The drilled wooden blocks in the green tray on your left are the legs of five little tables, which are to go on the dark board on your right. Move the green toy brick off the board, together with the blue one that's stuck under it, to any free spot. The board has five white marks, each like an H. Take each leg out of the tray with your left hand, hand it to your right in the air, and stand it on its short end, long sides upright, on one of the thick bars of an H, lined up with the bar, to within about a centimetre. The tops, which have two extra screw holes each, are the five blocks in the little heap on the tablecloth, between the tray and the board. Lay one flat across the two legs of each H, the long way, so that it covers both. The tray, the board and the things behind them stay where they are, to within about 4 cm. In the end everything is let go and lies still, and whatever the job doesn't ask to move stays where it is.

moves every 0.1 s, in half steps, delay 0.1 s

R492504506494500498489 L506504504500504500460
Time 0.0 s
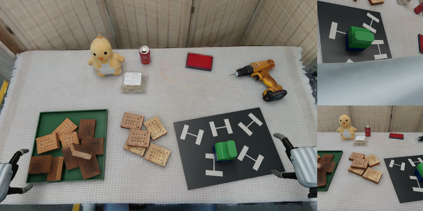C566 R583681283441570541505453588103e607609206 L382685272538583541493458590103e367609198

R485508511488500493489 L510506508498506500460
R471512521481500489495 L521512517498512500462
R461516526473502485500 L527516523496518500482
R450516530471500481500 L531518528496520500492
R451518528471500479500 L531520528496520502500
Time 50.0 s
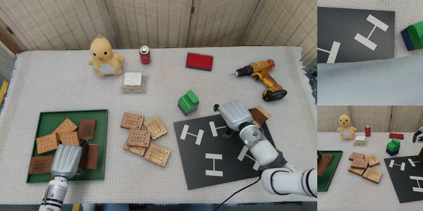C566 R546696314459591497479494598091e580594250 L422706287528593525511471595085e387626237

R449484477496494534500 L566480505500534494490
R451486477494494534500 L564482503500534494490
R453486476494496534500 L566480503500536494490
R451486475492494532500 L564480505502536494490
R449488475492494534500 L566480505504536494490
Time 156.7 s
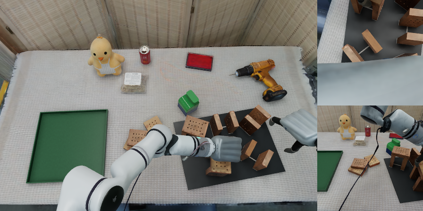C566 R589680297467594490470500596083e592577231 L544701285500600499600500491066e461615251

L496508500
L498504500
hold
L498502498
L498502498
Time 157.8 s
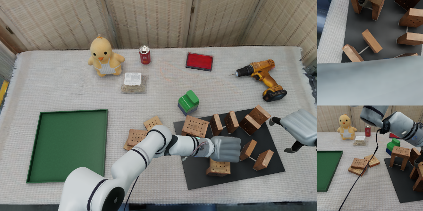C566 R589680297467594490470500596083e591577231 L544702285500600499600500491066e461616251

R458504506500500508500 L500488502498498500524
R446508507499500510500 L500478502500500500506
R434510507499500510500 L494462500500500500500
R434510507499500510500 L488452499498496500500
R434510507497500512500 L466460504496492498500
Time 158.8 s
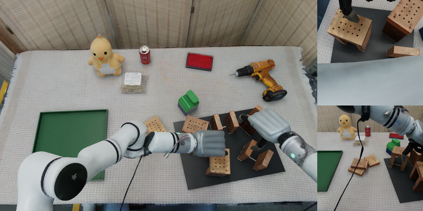C566 R563684300455589489472497596085e589580236 L528692286503600491600498503084e445600258

R432510507497502510500 L428490500488482499500
R434508507500502508500 L430490502492482500500
R432510505498504508500 L430492500492482500500
R434510507498504508500 L428492498490482499500
R432508507498504508500 L428490500492482500500
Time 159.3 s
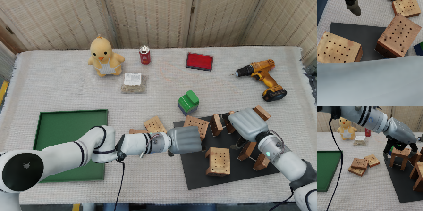C566 R547687302450586489474497597085e586583242 L510690287506598483598497519084e428596259

R434510505498504508500 L428490500492482500500
R432510505498504508500 L430490500492480500500
R434510507498504508500 L430492500494480500500
R434508507498506506500 L430492498492480500500
R434508505500506506500 L430492498492480500500
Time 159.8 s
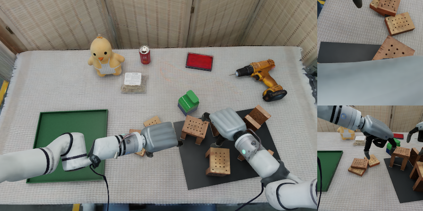C566 R532689304446583490478497598085e579588249 L492688288510597478594498535084e413592256

R432510505498506506500 L428492498494480500500
R434512505498506504500 L428492496494480500500
R434508505498506504500 L430490498496480500500
R434510505498506504500 L430490498496480500500
R436510507500506504500 L430492498494478500500
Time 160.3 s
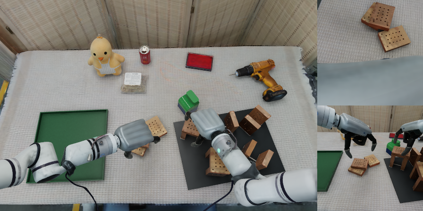C566 R516691305442581492484498599085e568593256 L474686288515596476586500552084e401588250

R436510507500506504500 L430492498496478502500
R436510507498508504500 L430492498496478502500
R434508507498508502500 L430490496496478500500
R434508505498508502500 L428492496498476500500
R436510505498508502500 L430492496498476500500
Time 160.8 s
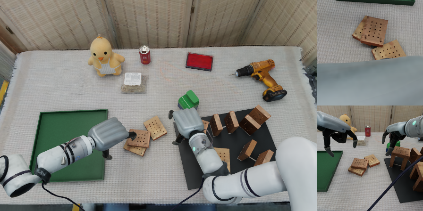C566 R500694307440580495490499600085e554598261 L456684289520595476573502568084e392583242

R438510505500508502500 L432492497496476500500
R436510505500508502500 L432490499498476500500
R436510505498508500500 L430492498498476500500
R436510505498510500500 L430492498500476500500
R440514503498510500500 L432492499500476498500
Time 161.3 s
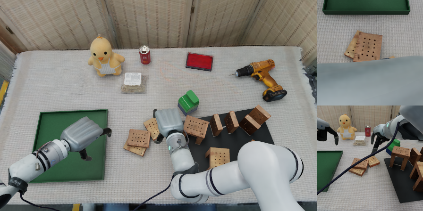C566 R485696309440580499498499600085e539604262 L438682290525595480557502582084e386580234

R444522499498510500500 L432492497500474498500
R460536494500510500500 L432492497500474500500
R475542489500510500500 L440494497500476498500
R489536489498508500500 L460496498500484500500
R490528492498506500500 L470496496500488500500
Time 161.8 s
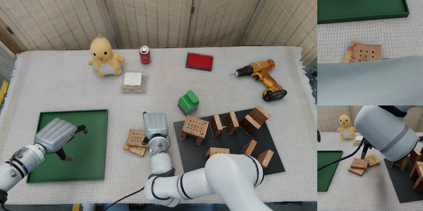C566 R475703309440580504506500600085e527612260 L421681291531594487537501593084e382577228

R492528494500506498500 L474494497500490498500
R492528492 L472498497500490498500
R494522492500502500500 L478498497500492500500
R496516494500504500500 L484498497500492500500
R498512496 L492498496
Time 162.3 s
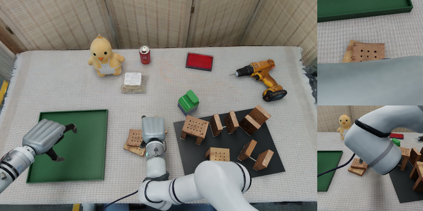C566 R474709308441580506510500599085e523618257 L414680291533594490528500596084e381577226

R498510498 L494500496498496500500
R498510498 L492498496
R496512496500502498500 L490498495500496500500
R498514496 L488500495500496502500
R496512496 L492500496
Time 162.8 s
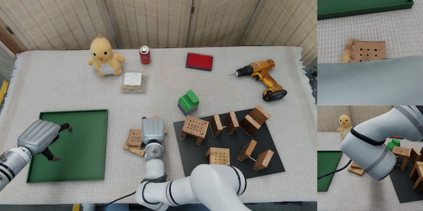C566 R473711307442581508512499599085e521620256 L411680291533594492524500597084e381576225

R498506498 L498500496
L502502496
L504502494
L504500494
L504500496
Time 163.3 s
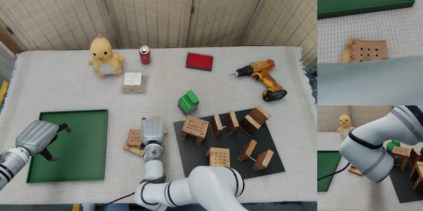C566 R473712307442581508512499599085e521621256 L410680291533594492523500597084e381576224

hold
hold
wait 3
R500510498
R500518498
R502524498498502500500
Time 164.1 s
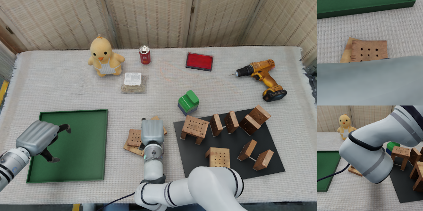C566 R473713307442581508512499599085e520622255 L410680290533594492524500597084e381576224

R502524500
R502522500
R500520498
R500516500
R500514500
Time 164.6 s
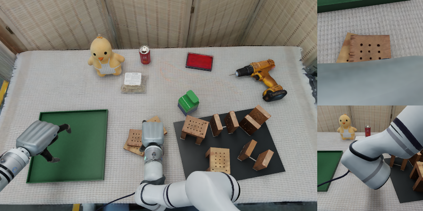C566 R473719307442581508513500599085e520626253 L410680290533594492524500597084e381576224

R502514500
R502514500
R502508500
hold
hold
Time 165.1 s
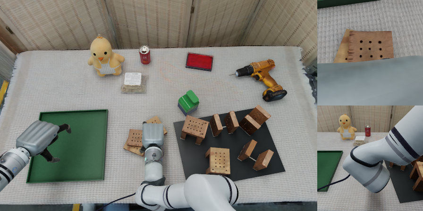C566 R473722306442581507513500599085e519629252 L410680290533594492524500597084e381576224

hold
R500500502500500500460
R500500502500500500460
R500500502500500500460
R502500500500500500460
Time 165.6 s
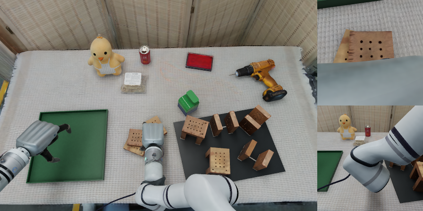C566 R473722307442581507513500599067e519629252 L410680290533594492524500597084e381576224

R502500500500500500460
R500500500500500500460
R500488500
R500476500
R500452504
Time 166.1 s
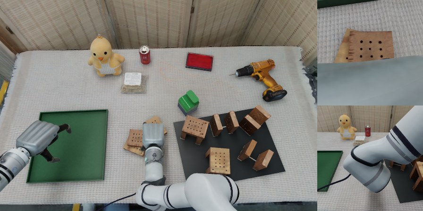C566 R473721306442581507513501599067e520627253 L410680290533594492524500597084e381576224

R502436506504498502490
R508428508506498502490
R514426509508496500490
R515426511508494500490
R517426513510494501490
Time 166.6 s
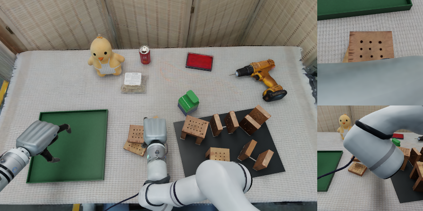C566 R476706307442581508510498599067e525617258 L410680290533594492524500597084e381576224

R517426513508496500490
R517428511508496500490
R527442511506494502490
R538456510506494502490
R555478513506496500490
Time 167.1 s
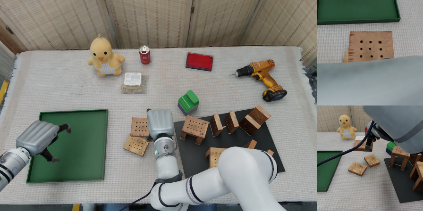C566 R481690309441580509505492600067e533606261 L410680290533594492524500597084e381576224

R563492513504494498490
R571502514502494498490
R569502514504494500490
R570504512504494500490
R570504512502494498490
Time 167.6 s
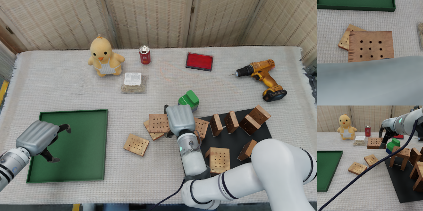C566 R498690312441580509501489599067e548602262 L410680290533594492524500597084e381576224

R572504512500494498490
R570502512500494498490
R570504512500494498490
R570504512500494500490
R571504514498494500490
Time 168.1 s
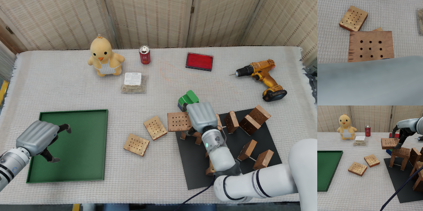C566 R515691314441580506496489599067e563599259 L410680290533594492524500597084e381576224

R573502514498494498490
R571502514498494498490
R571504514498494498490
R571504514496494496490
R572504512496492496490
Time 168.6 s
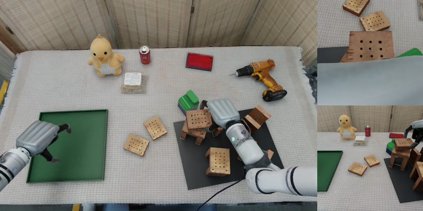C566 R532692317441580501491492599067e576596253 L410680290533594492524500597084e381576224

R572504512496492498490
R575506512496494498490
R567502513496494496490
R557502513496494496490
R542500510496494498490
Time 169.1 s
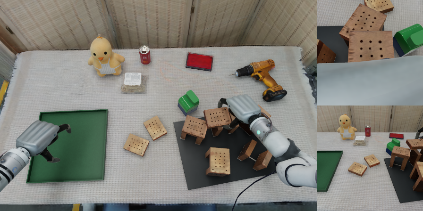C566 R550694320441581494487497599067e584595247 L410680290533594492524500597084e381576224

R534504506498494498490
R528506505498496498490
R522508505
R516508503498496498490
R514508503
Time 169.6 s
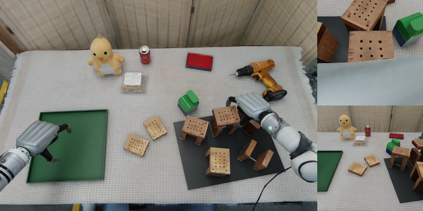C566 R557695321442581491484500599067e586596245 L410680290533594492524500597084e381576224

R510506503
R504508500
R502512500
R502514500
R500510500
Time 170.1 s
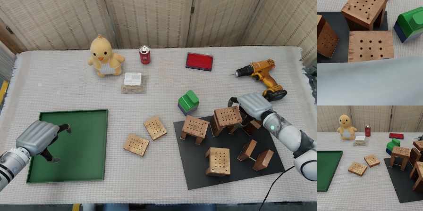C566 R560697322442581490483500599067e586598245 L410680290533594492524500597084e381576224

hold
hold
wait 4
R500504498
R502510498
R502514498
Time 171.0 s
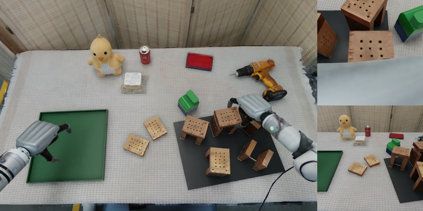C566 R560699322442581490483500599067e586600246 L410680290533594492524500597085e381576224

R500514498
R500516498
R500512498
R500510498
R500510500
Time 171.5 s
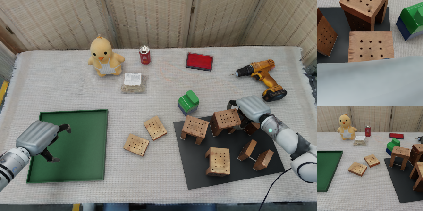C566 R560702321442581490483500599067e586603246 L410680290533594492524500597085e381576224

R500508500
hold
hold
hold
R500500500498500500540
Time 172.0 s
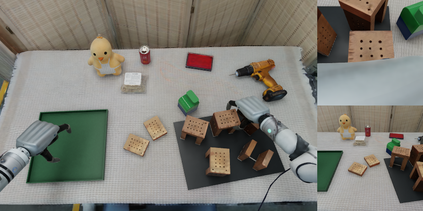C566 R560703321442581490483500599067e586604246 L410680290533594492524500597085e381576224

R500500500498500500540
R502488500500500500530
R502476500500500500507
R494460502
R484452503
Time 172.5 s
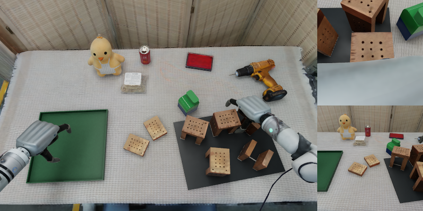C566 R560700321442581489483501598097e586601246 L410680290533594492524500597085e381576224

R464462504502498498500
R446478503502494498500
R430490498500494500500
R430494500500494498500
R426496500500496500500
